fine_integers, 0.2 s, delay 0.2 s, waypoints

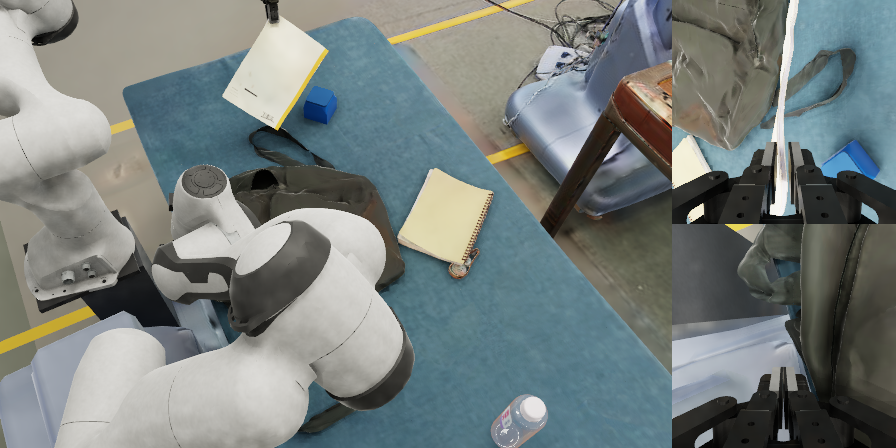R 160 117 32, -22 20 -96, 93 -27 -27, 2. L 511 446 293, -15 -52 -84, 2 85 -53, 8. Camera 172 -516 1048, 25 48 -84, 89 -45 0
15953,11690,3248,-22906,-16941,851,154,51103,44641,29301,-881,-28856,8262,768

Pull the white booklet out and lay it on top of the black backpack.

16814,11893,3164,-23182,-16835,595,1,51010,44647,29326,-949,-28821,8295,5
